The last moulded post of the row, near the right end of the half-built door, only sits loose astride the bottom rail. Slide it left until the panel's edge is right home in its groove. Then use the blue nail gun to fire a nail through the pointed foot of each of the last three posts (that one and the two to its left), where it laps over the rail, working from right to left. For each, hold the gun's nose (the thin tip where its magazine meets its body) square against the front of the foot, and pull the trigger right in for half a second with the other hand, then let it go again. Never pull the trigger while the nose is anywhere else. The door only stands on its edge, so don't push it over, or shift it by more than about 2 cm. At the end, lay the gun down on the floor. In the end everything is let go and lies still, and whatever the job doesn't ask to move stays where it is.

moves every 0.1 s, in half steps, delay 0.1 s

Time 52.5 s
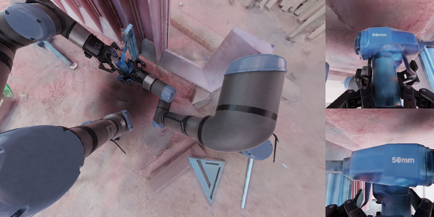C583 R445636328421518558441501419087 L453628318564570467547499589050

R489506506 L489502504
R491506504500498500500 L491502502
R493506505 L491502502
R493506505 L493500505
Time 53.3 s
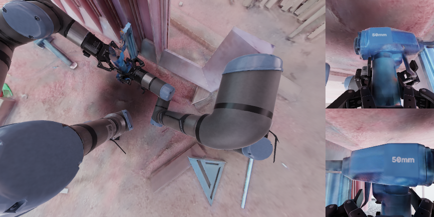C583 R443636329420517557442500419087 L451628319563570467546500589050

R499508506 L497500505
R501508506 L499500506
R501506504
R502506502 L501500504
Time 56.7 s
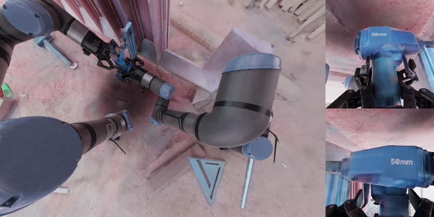C583 R443636330419517556443500418087 L451628321563570467547500589050

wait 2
R503500505 L500502500
R503502507 L500502498
R492502510 L489502502
R479502512500498502500 L478502506502498500490
R466504513 L468504507504498501490
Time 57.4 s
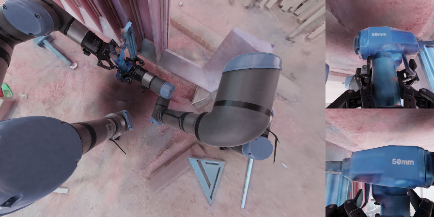C583 R443636331419517556443500418087 L451628321563570467546500589050

R458504514502498502500 L459504510
R456504515502496502500 L455504509503498503490
R454504515 L453504510
R452504514502496502500 L453504510503498503490
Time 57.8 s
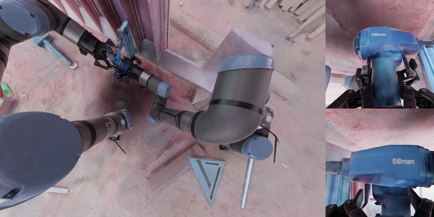C583 R439637332419516556444500417087 L447628322563571469546499589050

R463504512 L463504508
R464504515501498504500 L465504511
R463502519 L466502515503498503490
R462502523501498504500 L463502519
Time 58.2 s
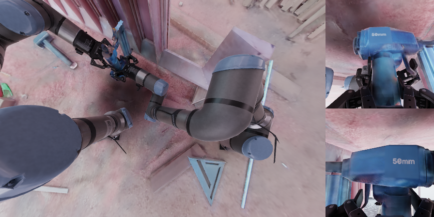C583 R433637334417515554445500417087 L442629324563572470545498589050

R460500524 L460500522503498505490
R458500526501496504500 L460500524
R458500526501496504500 L458500524
R457500528501496504500 L458500524501500504490
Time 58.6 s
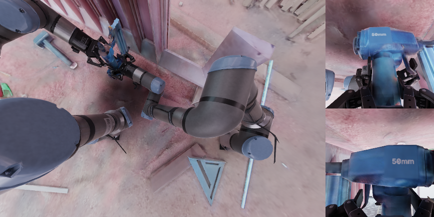C583 R429637336417513554446499416087 L437629327562573472544497590050

R458500526501496504500 L460500522
R460500526 L460500522501500504490
R460500524502496502500 L463500521501500504490
R462500523502496502500 L465502521501498504490
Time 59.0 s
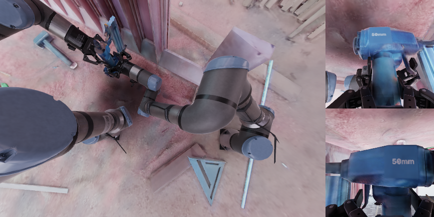C583 R424637340416511552447499415087 L433629330561574473544497590050

R465500521 L467502520
R469500520502498502500 L470502518501498504490
R471500518502498502500 L472500516
R474500517 L475500513
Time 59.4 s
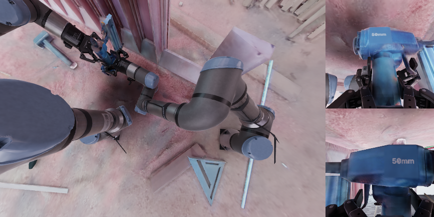C583 R420637342415510551448499414087 L429629332560575474543497590050

R476500515502498502500 L477500511
R479502514 L479500510502500502490
R481502512 L481500510
R481502510502498502500 L482500508
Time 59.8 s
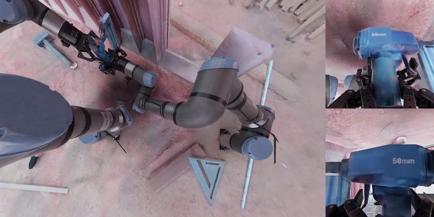C583 R417636344414509551449499414087 L426629334560576474543497590050

R483502511 L484500507
R486502509 L486500507
R486502509 L487500505500500502490
R488500508 L489500506
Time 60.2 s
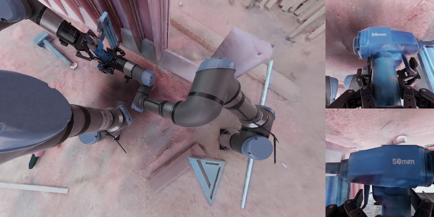C583 R415636345414508550450499414087 L424629335559577475543497590050

R490500506 L489500504
R492502507500498500500 L491502504
R492502507 L493502505
R494502507 L495502505
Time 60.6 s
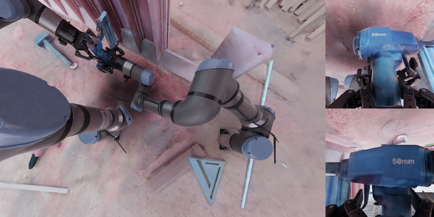C583 R414636346414508550450499413087 L423629336559577475542497590050

R494502507500496500500 L495500505
R494502507 L495500505
R494502507 L495500505
R496502507 L497500505
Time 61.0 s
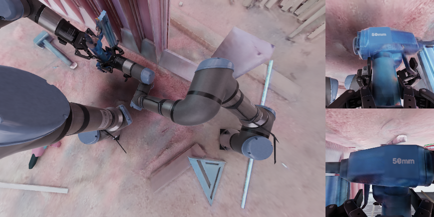C583 R413636347413507549451499413087 L422629337559577475542497591050

R498502508 L499500504
R501502506 L501500504
R501502506 L503500503
R499502504 L503500505
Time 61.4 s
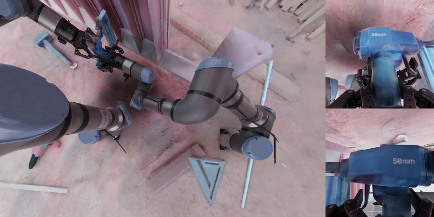C583 R413636348413507548451499413087 L422629338559577475542497591050

L503500503
hold
hold
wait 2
R500500498500500500478
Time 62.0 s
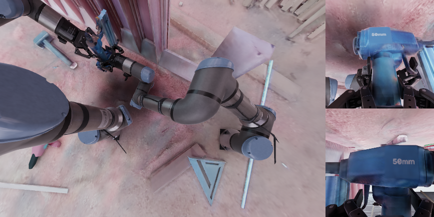C583 R413636348413508548451499413087 L422629338559577475542497591050

R499500496500500500478
R499500496500500500478
hold
R502500500500500500489
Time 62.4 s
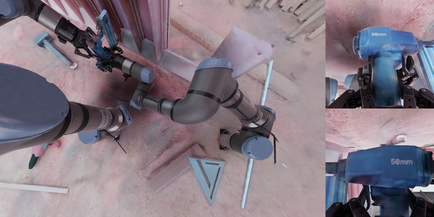C583 R413637347413507548452499412077 L422629338559577475542497591050

R502500500500500500489
R502500500500500500489
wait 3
R502500500500500500514
R502500500500500500511
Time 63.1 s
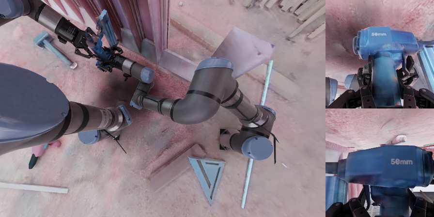C583 R413637347413507548452499412077 L422629338559577475543497590050

R502500500500500500511
R502500502500500500511
R500498500500500500505
hold
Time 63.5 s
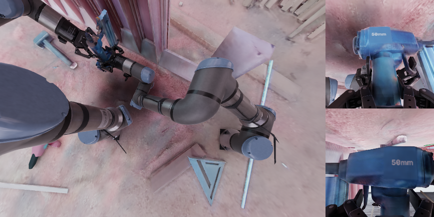C583 R413637347413508548452499412087 L423629338559577475543497590050

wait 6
R502498502
R503498507
R512498501
R524498495
R534498487
R541498482
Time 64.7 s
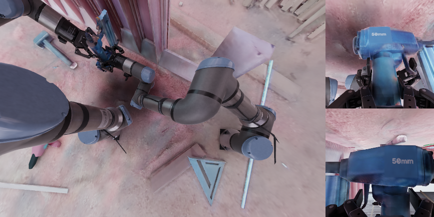C583 R414636347413508548452499412087 L423629338559577475542497590050

R543498479
R543498479
R544498477
R542498478
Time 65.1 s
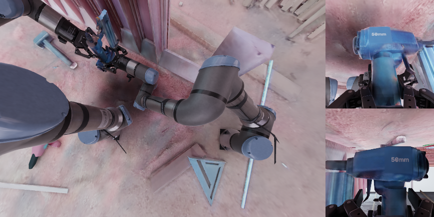C583 R419636345413508548452499412087 L423629338559577475542497590050

R540496478 L493506496502500502490
R540494476 L483512494
R540494474 L473516490501502504490
R540492474 L466520487
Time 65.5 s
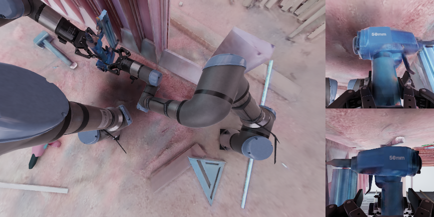C583 R424635342413508548452499412087 L422629338558577475542497591050

R541492472498500498500 L463520484501502506490
R541492472 L461522483501502506490
R541492472 L461522483503502507490
R533494479 L468518485
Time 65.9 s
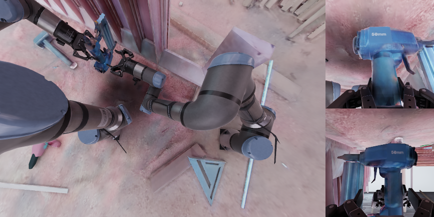C583 R428634339413508548452499412087 L418632337557579475543498590050

R533494479 L469522491503502507490
R533494479498500498500 L470524498503502507490
R536492477 L469530502502502509490
R538492473 L466532505504504511490
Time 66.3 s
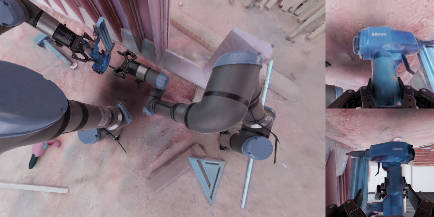C583 R432633336413509548452499412087 L414634336554580476544497590050

R538492473 L466536507504504511490
R539492472498502498500 L466536507503504513490
R540492474 L466538507503504513490
R534492477 L470532506504502511490
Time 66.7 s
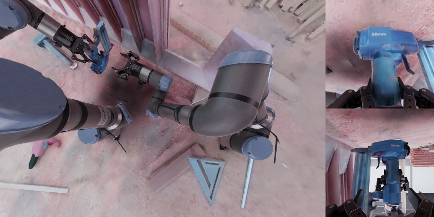C583 R437632333413510548452499412087 L410638337550583477545498589050

R534492477 L470532506504502511490
R534492477 L470532506504502511490
R536492475498500500500 L468534507504504511490
R538492473 L466536507503504513490
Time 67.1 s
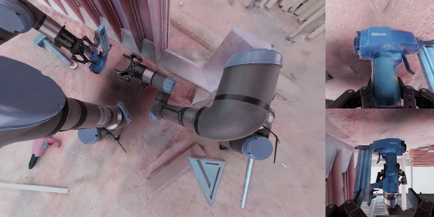C583 R441631330413511548451499413087 L406642339546586478546498589050

R540492474497500497500 L466536507503504513490
R540492474 L464536507503504513490
R540492474 L464536507503504513490
R533494479 L470532506502502511490
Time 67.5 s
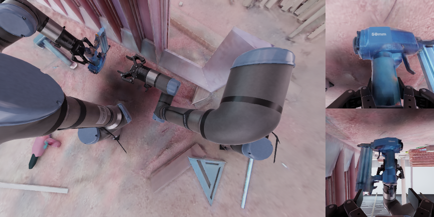C583 R446630327413512548452499413087 L402646340541589479547499588050

R534494477 L474532505504502511490
R534494477 L479534502504502511490
R536492475 L482536500505502513490
R538492473498500498500 L484538499505502513490
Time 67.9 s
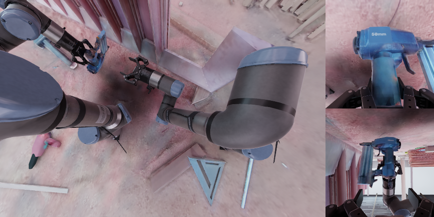C583 R449629324413512548452499413087 L399649341538591480548499588050

R540492474 L484538499507502514490
R541492472 L486538499507502514490
R541492472 L484536499507502516490
R533494479 L488530497505502513490
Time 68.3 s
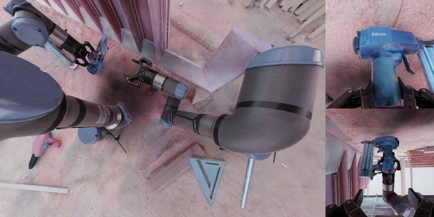C583 R454628321413513548452499412087 L397654341533593483549499587050

R533494479498500498500 L495526495505502513490
R533492479 L502522492505502513490
R536492475 L506520489507502514490
R538492473 L511518488507502514490
